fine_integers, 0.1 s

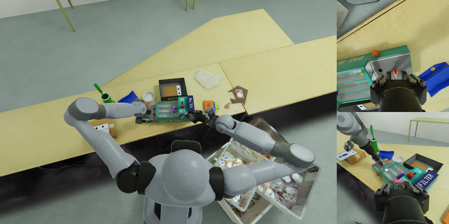R 449 -43 199, 48 65 -58, 80 -60 -1, 30. L 511 241 62, 39 -4 -92, 11 99 0, 29. Camera -95 41 1249, 46 3 -89, 6 -100 0
44858,-4252,19919,-22161,-11061,-11281,2975,51090,24109,6152,1495,27318,-256,2924

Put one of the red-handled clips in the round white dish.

44865,-4246,19927,-22158,-11063,-11282,0,51095,24086,6147,1493,27316,-264,2278
